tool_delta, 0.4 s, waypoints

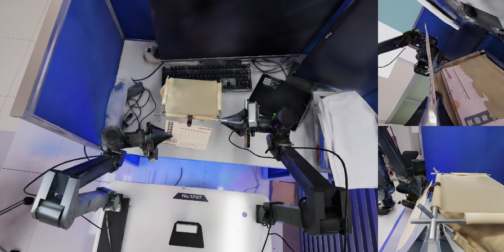R 127 657 220, -100 0 10, 10 4 99, 8. L -66 709 185, 99 -2 12, -9 54 84, 11. Camera 906, 1 96 30, 100 -1 0

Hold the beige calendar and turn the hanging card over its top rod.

R500500500500500500492 L469453496499501397499
